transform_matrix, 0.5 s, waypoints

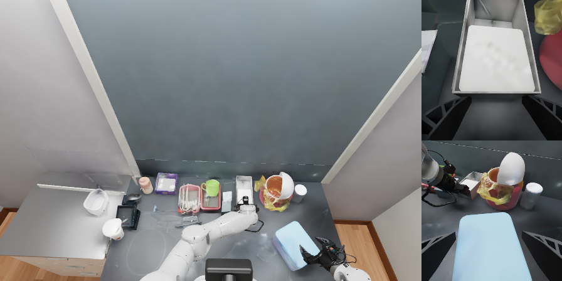R 265 -411 229, 76 31 -57, 39 -92 1, 89. L 523 -152 43, 56 -9 -83, 0 -99 11, 80. Camera -61 47 1329, 65 2 -76, 3 -100 1
right matrix: 0.527 0.389 0.756 0.265 0.230 -0.921 0.314 -0.411 0.818 0.009 -0.575 0.229; gripper: 0.089
left matrix: 0.830 0.004 0.558 0.523 0.062 -0.994 -0.085 -0.152 0.555 0.105 -0.825 0.043; gripper: 0.080

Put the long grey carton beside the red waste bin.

left matrix: 0.829 0.006 0.559 0.528 0.063 -0.995 -0.083 -0.152 0.555 0.104 -0.825 0.044
